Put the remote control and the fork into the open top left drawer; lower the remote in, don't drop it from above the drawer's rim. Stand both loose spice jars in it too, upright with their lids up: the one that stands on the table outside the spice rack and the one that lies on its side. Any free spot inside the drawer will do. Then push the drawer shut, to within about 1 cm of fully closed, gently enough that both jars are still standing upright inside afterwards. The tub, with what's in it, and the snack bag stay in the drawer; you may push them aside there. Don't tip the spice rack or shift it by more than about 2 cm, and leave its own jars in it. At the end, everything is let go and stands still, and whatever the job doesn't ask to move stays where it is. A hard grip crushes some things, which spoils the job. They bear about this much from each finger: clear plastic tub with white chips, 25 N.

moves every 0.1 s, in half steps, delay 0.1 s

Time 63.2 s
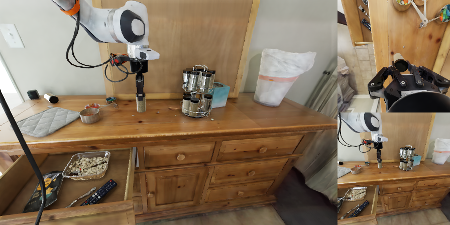C529 R467561396500600498484502599044e426463288

R430494427
R428494426
R426494424
R420496419
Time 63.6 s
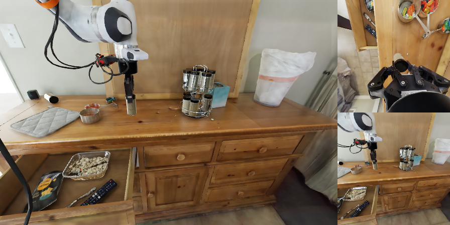C529 R457561388500600498484502599044e422456281

R433494431
R430494427
R428494426504504501490
R421496421504504501490
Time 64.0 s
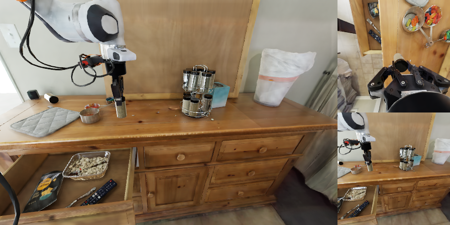C529 R447561381500600498484502599044e419451275

R436496432506504499490
R433498431506504499490
R430498427506504499490
R423500423506504501490
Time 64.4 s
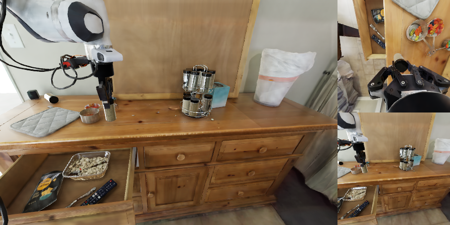C529 R437562374500600497484503599044e417447268

R436498434506502501490
R435498430506502501490
R433498429506504501490
R426500424506504501490
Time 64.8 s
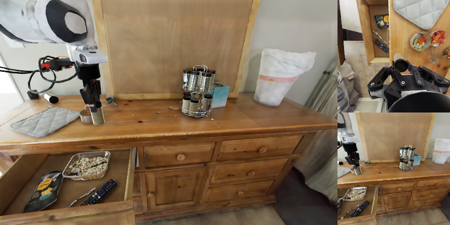C529 R427563367500600497484503599044e415444262

R438500434506504501490
R436500432506502501490
R435502430506504501490
R428504426506504501490
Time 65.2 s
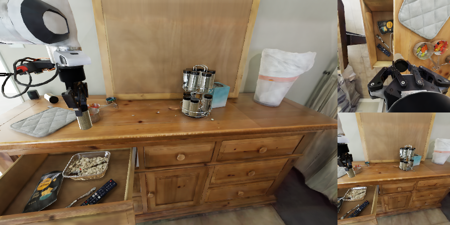C529 R417563360500600497484503599044e414441256

R440502435506504501490
R438506436506502501490
R438510434506504501490
R431514429506504501490
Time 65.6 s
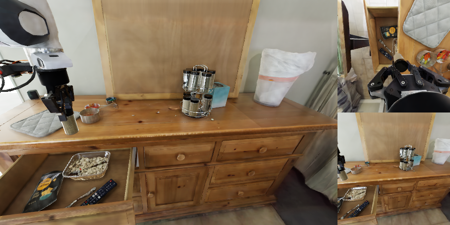C529 R408565353500600497484503599044e413440251

R443512439506504501490
R441516439506504501490
R441522439506504501490
R435528437506504501490
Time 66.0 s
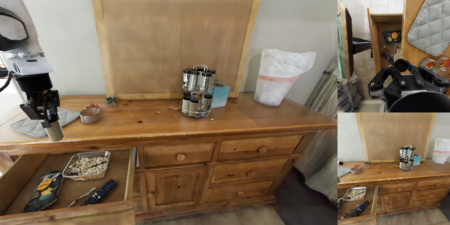C529 R398568346501600497484503599044e411439248

R447522446506504501490
R447528446507504503490
R445532449507504503490
R440540444507504503490
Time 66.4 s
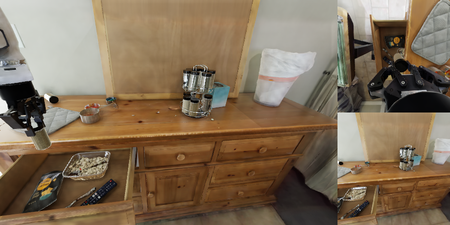C529 R388572340501600497484503599044e410439247

R450534452505504503490
R449542454505504503490
R448550458505506503490
R441560458505506503490
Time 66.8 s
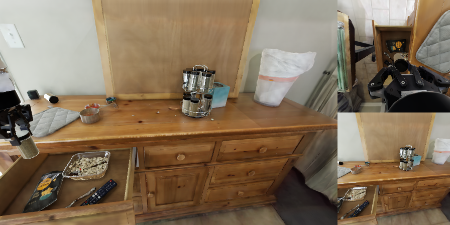C529 R380577335501600498483502599044e408439247

R453552463502506502490
R451558466
R452562470
R448570469
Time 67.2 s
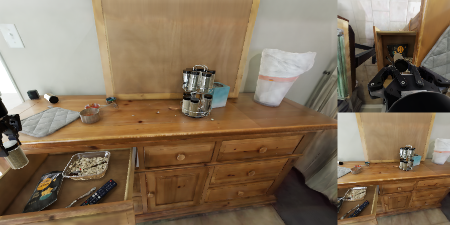C529 R372585330501600498484502599044e405440251

R461560472
R459564472
R459568474
R454576476
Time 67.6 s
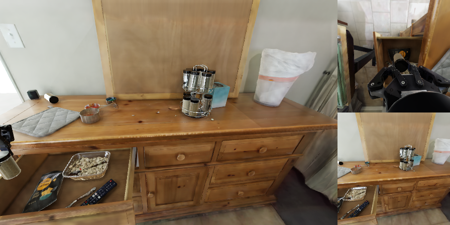C529 R364593327501600498484502599044e401443258

R463562480
R465568483
R467574489
R465584489
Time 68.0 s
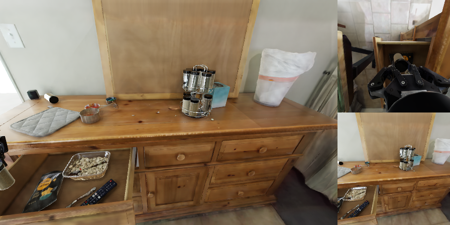C529 R358603323501600498484502599044e396447265

R476568493
R485576497
R495582503
R501588506
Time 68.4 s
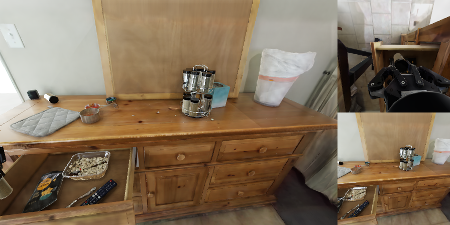C529 R353614321501600498484502599044e390453273

R503576503
R503572503
R503560505
R503552505
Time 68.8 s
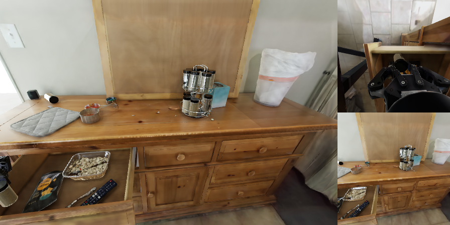C529 R353625321501600498484502599044e385461280

R505544505
R505536505
R505530505
R505524505504502501490
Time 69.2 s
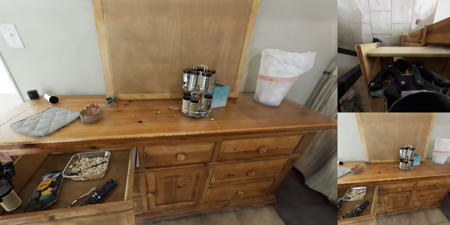C529 R353632321501600498484502599044e382466284

R507520505504502501490
R507518505504502501490
R509518504506502501490
R509514504506502501490
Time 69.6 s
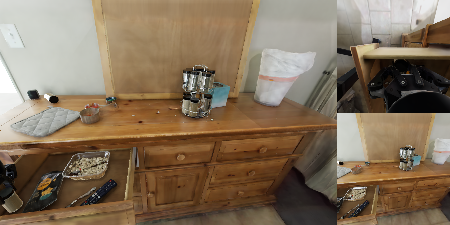C529 R352635321500600498484502599044e381469286

R511508502
R509504502
R509500502
R509500502
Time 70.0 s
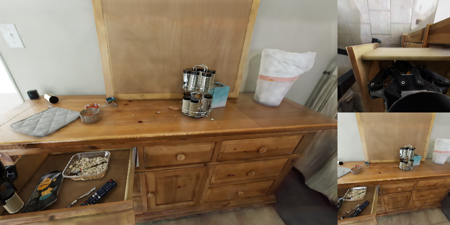C529 R353636321500600498484502599044e380470286

R509500502
R510500500
R509500496
R509500494
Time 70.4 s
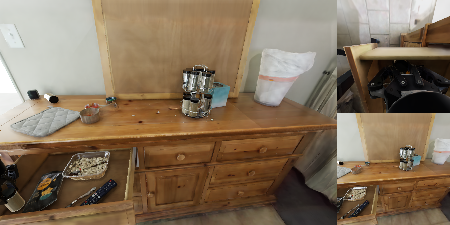C529 R353636322500600500484500599044e379470286

R507500494
R507500494
R505500495
R505500495
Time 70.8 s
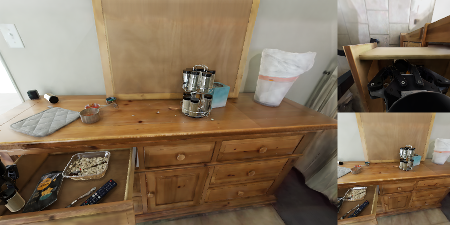C529 R353636322500600501485499599044e379470286

R505500495
R505500495
R505500495
R503500495
R503500495
R503500495
R503500495
R503500495
R503500495
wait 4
R500500500498500500533
R500498500498500500533
R500490500498500500533
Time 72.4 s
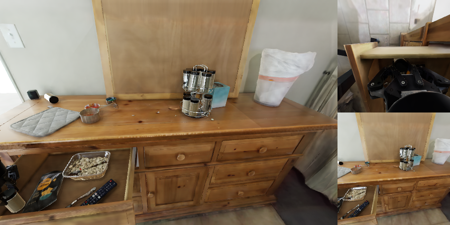C529 R354637321500600500485500599048e379470286

R494478508500500502525
R489438513502500502517
R485398516503500503508
R485354516
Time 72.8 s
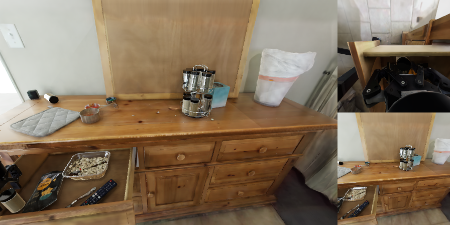C529 R356636320502600498485502599077e381468285

R484324512
R490356508
R493350504503500505500
R494348499503498505500
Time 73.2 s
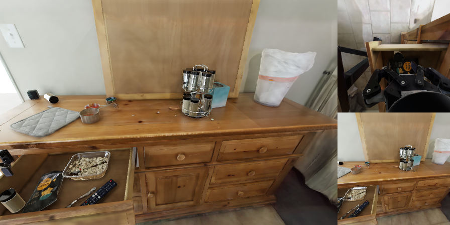C529 R355617322502600499486502599077e388456274

R493346504505488505500
R492344510509478504500
R493360524513466505500
R492378537515458505500
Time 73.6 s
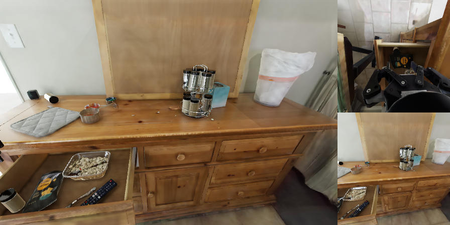C529 R355599322503600500481500598077e395446261

R490398556519452502500
R490412572521446501500
R484426586520444500500
R481434599520442500500
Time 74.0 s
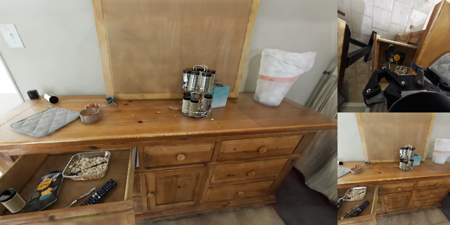C529 R355586328503600508460493592077e400441252

R478440612520440500500
R475446618522440499500
R476460595516456500500
R471468599516456500500
